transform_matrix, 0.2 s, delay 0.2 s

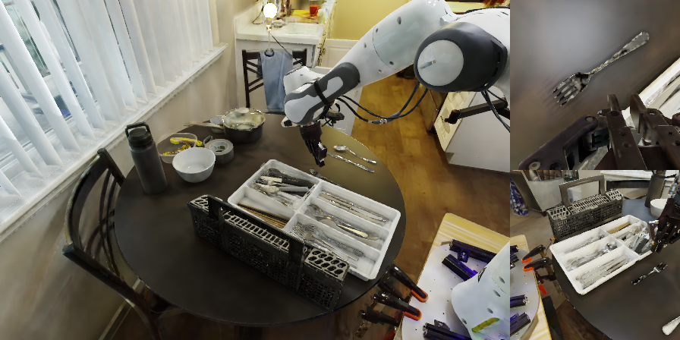R 558 -205 94, -36 -10 -93, -81 52 26, 16. Camera 221 557 731, 50 -58 -64, -77 -64 -1
matrix: -0.462 -0.811 -0.357 0.558 -0.846 0.525 -0.097 -0.205 0.266 0.258 -0.929 0.094; gripper: 0.016

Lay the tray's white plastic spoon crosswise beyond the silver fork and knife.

matrix: -0.209 -0.900 -0.382 0.555 -0.940 0.293 -0.177 -0.133 0.272 0.322 -0.907 0.099
